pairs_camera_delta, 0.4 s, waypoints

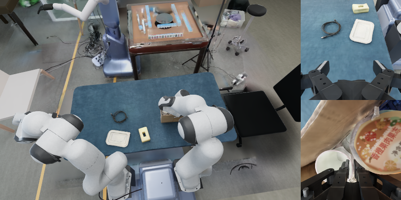R 158 94 1263, -20 42 89, 76 64 -13, 10. L -569 197 1103, 72 27 64, 13 85 -51, 85. Camera 1233, -3 -50 -86

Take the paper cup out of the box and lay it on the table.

R: position x=-2 y=-3 z=-3 rotation rx=+0.5 ry=-0.5 rz=+0.3 grip=-5 | L: position x=+0 y=+0 z=+0 rotation rx=+0.1 ry=+0.0 rz=+0.0 grip=+1
